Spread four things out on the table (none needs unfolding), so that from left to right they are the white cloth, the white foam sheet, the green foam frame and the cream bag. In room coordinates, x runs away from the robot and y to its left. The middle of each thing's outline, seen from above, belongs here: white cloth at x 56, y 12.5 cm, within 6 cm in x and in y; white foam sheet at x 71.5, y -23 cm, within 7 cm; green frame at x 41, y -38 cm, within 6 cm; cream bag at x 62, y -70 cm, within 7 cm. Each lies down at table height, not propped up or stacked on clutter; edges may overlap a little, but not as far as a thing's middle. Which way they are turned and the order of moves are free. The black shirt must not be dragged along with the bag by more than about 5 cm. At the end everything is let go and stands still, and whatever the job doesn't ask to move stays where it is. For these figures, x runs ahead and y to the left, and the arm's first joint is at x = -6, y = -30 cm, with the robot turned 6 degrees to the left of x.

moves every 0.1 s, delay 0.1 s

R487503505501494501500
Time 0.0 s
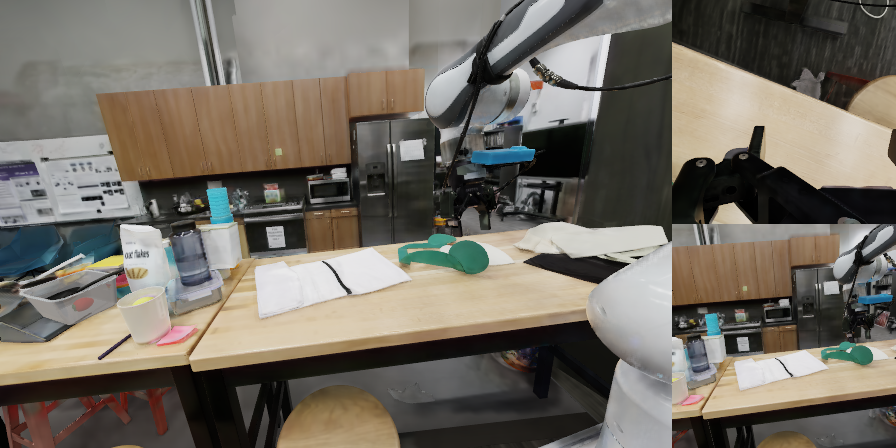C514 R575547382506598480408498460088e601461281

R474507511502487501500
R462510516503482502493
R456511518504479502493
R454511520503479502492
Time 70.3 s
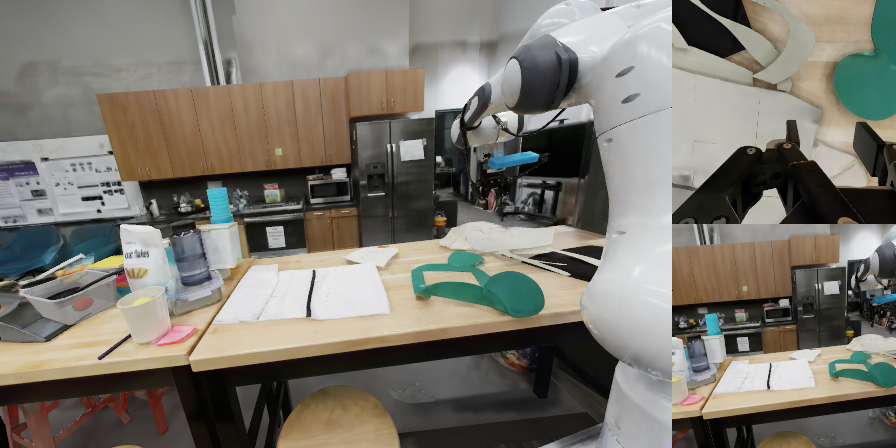C514 R636550461509600500401509494046e594470347

hold
R500502502
R500502502
R501501503
R501501503
R501501503
R501501503
R502501503
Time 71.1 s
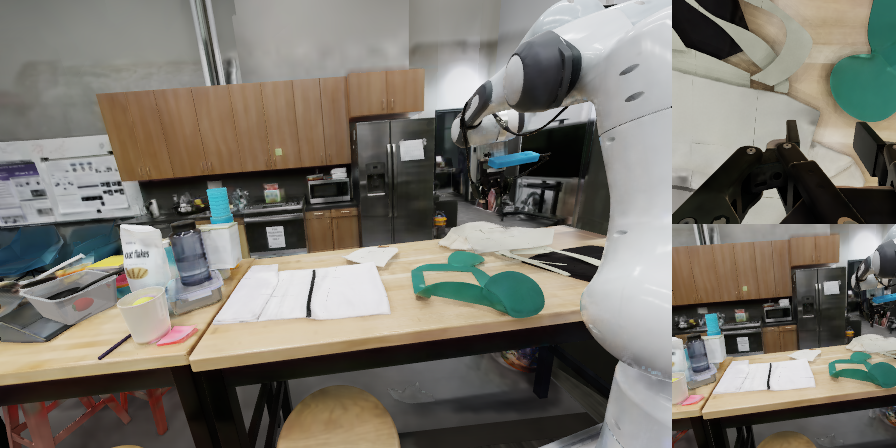C514 R635550461508600500401508493046e594470347

R502501502
R502501502
R502501502
R502501502
R502500502
R502500503
R502499503
R501499503
R500499502
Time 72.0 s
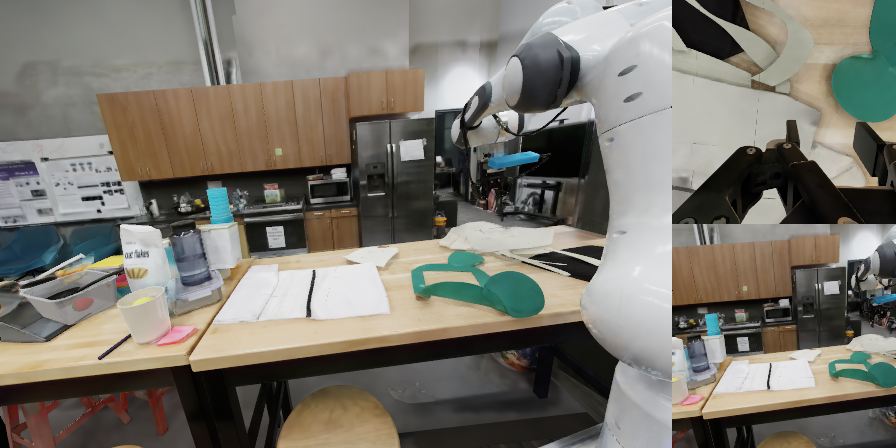C514 R636550461508600500401508494046e594470347

hold
hold
hold
hold
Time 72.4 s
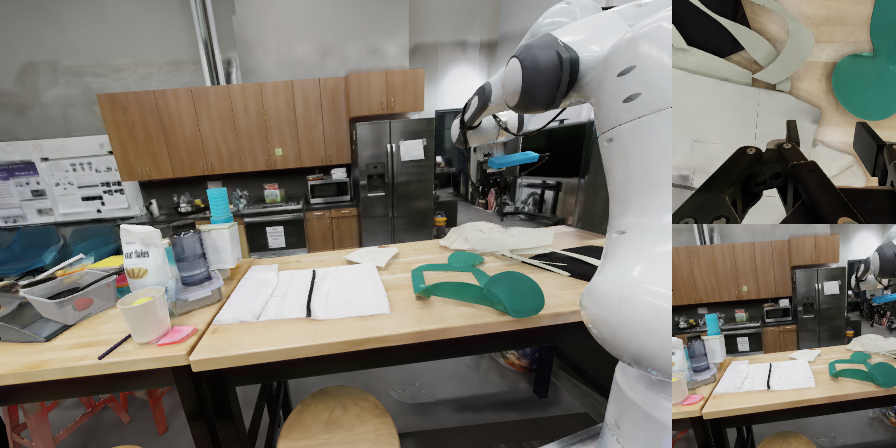C514 R636550461509600500401509494046e594470347

done
